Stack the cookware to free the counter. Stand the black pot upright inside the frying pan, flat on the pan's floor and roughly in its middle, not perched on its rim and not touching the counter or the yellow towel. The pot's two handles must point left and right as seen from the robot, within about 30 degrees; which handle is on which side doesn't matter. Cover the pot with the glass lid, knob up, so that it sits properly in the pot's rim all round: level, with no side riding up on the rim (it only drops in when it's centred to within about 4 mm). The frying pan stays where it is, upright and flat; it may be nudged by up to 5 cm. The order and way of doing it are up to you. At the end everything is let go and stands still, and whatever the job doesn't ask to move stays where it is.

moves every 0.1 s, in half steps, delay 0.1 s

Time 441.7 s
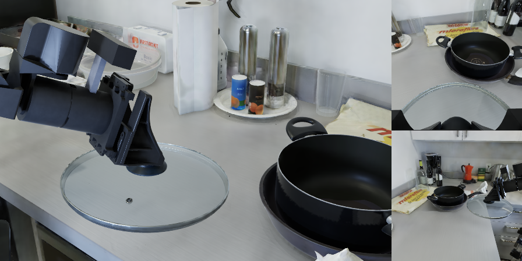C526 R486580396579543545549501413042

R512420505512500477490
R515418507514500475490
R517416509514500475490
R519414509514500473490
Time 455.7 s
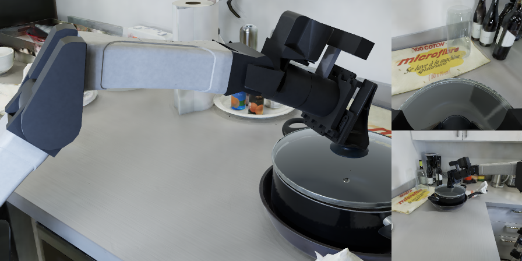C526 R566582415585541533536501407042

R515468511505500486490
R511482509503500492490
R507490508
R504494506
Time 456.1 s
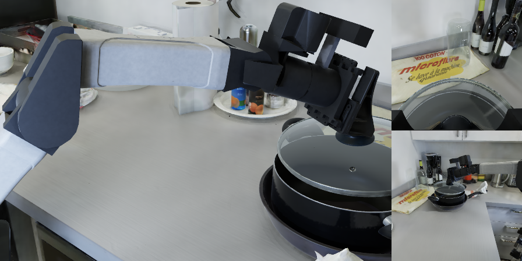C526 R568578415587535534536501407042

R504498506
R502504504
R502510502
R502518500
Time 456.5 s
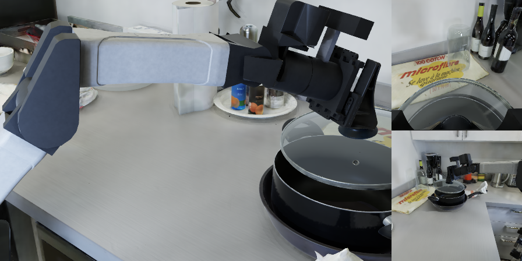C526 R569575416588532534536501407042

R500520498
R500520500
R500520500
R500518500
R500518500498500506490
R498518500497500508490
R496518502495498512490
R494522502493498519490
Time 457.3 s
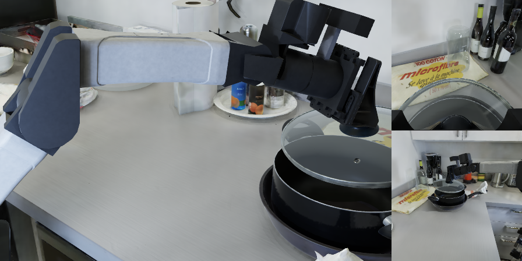C526 R569574416588532534535501406042

R490528501492498523490
R484534499490498525490
R480542500490498525490
R480550500492498523490
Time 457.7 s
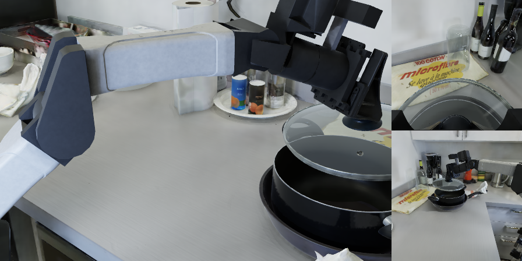C526 R570572416587536533535501406042

R482554499491498519490
R484556501493498517490
R488554501495498512490
R490558503495498512490
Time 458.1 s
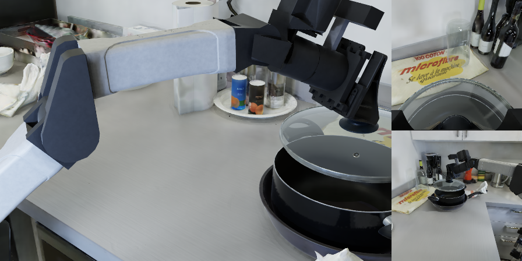C526 R569573415586540533535501406042

R488556503495498510490
R490538503496498506490
R492526503
R494510504
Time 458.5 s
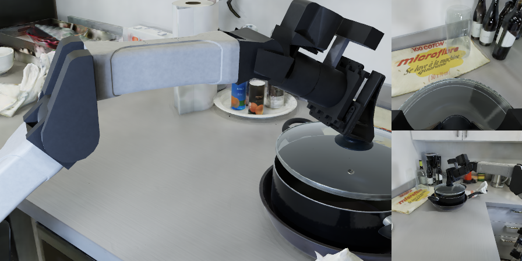C526 R568582415583546532535501406042

R496496504
R496488504
R494492504
R492494505
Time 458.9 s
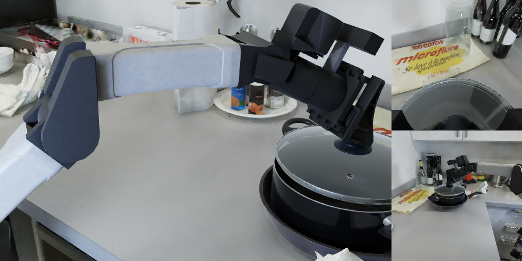C526 R568582415583545532535501406042

R492496503
R492490503
R492482503
R494476502
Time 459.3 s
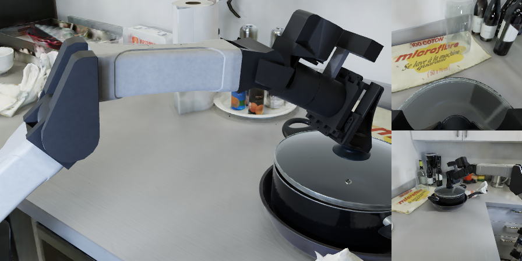C526 R568585415583547531535501406042

R496474502
R498474500
R500480500
R502486500
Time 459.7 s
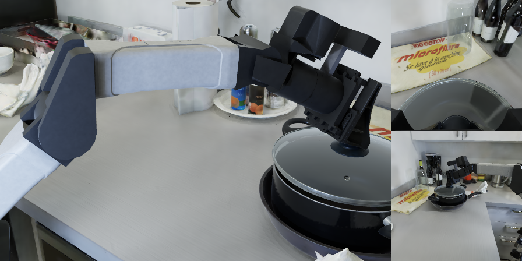C526 R567583416583546532536501407042

R502494500
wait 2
R502502500
R502504500
R502506500
R502510500
R502514500
R502516500
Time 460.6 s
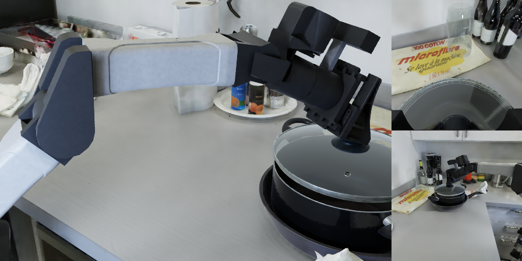C526 R567582416583545532536501407042

R500522498
R498526498
R496530496
R496526496
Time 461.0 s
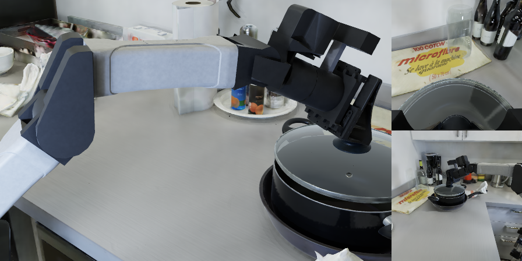C526 R567583416584544532536501407042

R498522498
R498516498
R498514498
R498516498
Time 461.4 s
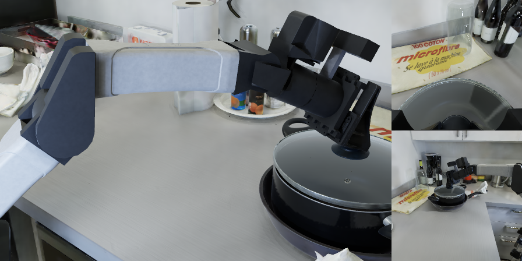C526 R567585416583545532536501407042

R498518496
R498518496
R496520498
R496520496
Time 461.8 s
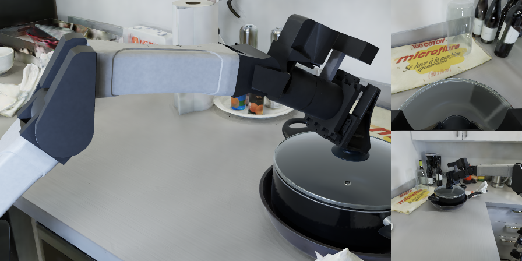C526 R567586416584544532536501407042

R496520496
R496522496
R496524496
R496526496
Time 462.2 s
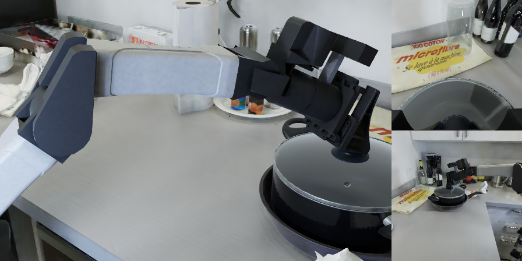C526 R567586416584544532536501407042

R496530496
R496532496
R496534498
R496536498
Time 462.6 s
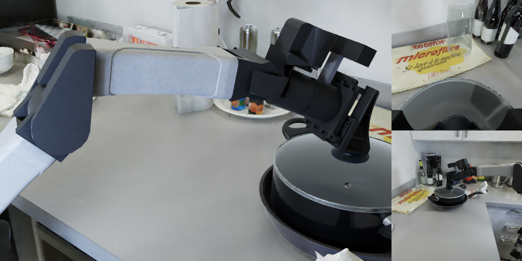C526 R567587416584543533536500407042

R496536498498502506490
R496536498498502506490
R496536498498500506490
R496536498498500506490
R496536498498500506490
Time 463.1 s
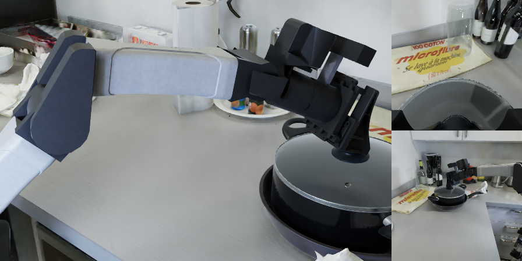C526 R567586416584542533536500407042

R496536498498502506490
R496534498499502508490
R496534498499500508490
R496534498497500508490
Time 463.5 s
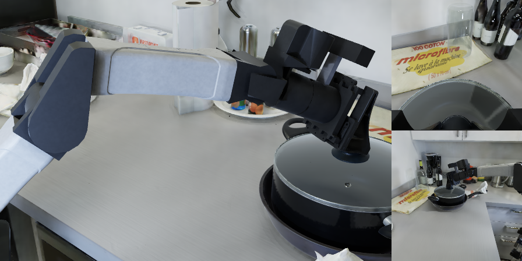C526 R568586416585541533536500407042

R496534498497500508490
R496532498497500508490
R496532498497500508490
R496532498497500508490
R496530498497500508490
R496530498499500508490
R496530498499500508490
R496530498499500508490
R496528498499500508490
R496528496499500508490
R496528496498500506490
R496526496498502506490
R496526498496502506490
R500500500500500500490
hold
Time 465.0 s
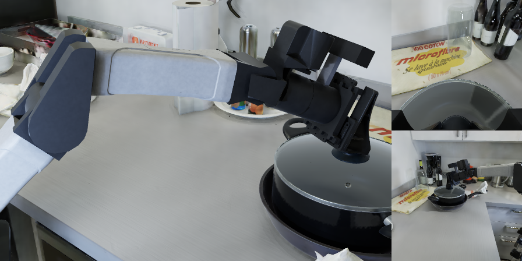C526 R568587416585541533536500407042

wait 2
R500500500500500500527
R500500500500500500527
R500500500500500500526
R500496500500500500506
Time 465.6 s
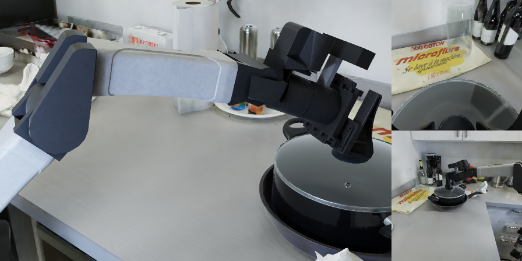C526 R568588416585542533536501407066

R500486498
R500484498
R500484500
R500484500
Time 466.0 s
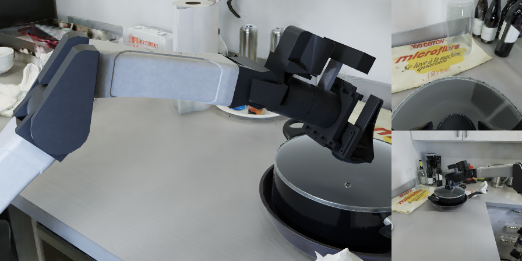C526 R568589416585542532536501407067

R500484500
R500484500
R500484500
R496480498
R490476497
R475462490
R461450485
R432430473
R415414466
R397404458501500492500
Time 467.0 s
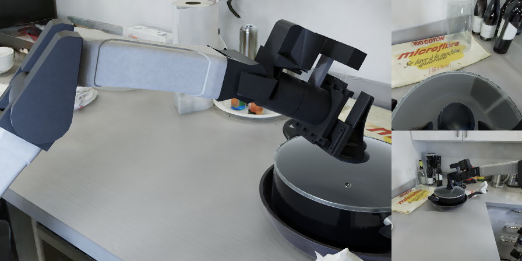C526 R561586413583545532536501407067

R392400456503500490500
R401412459503500490500
R415424464503500490500
R440450474502500494500
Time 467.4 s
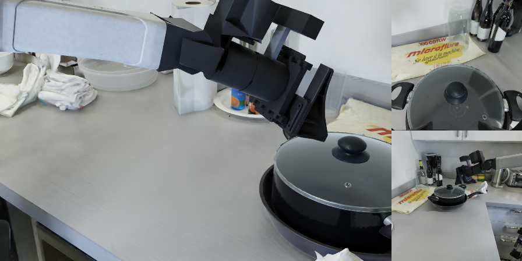C526 R544573406584543532536501407067

R454472481
R473492490
R481504491
R487506493
